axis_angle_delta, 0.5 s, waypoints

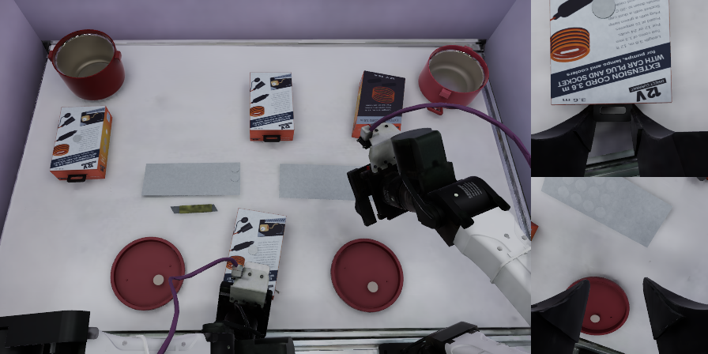R 281 -194 128, 50 24 -83, 42 -91 -1, 62. L 117 46 19, 77 -15 -62, -20 -98 -1, 39. Camera -2 28 854, 42 -3 -91, -3 -100 2

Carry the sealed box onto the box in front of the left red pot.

right position: 0.0 0.0 0.0; rotation: 0.58 0.54 0.61 0.1
left position: 0.1 0.3 3.1; rotation: 0.24 0.97 -0.01 0.5; gripper: 3.2
